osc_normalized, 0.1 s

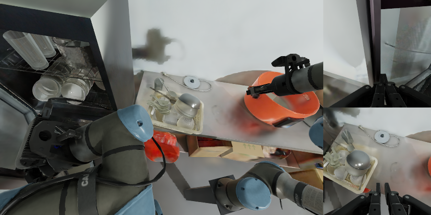R 369 -362 444, 50 1 -87, 1 -100 -1, 12. L 199 420 475, -2 91 -42, 100 2 0, 0. Camera 88 148 838, 53 -20 -82, -20 -97 10

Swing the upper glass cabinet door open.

[0.000, 0.000, 0.000, 0.000, 0.000, 0.000, 0.72, -0.017, 0.031, -0.001, 0.000, 0.005, 0.029, 1.00]
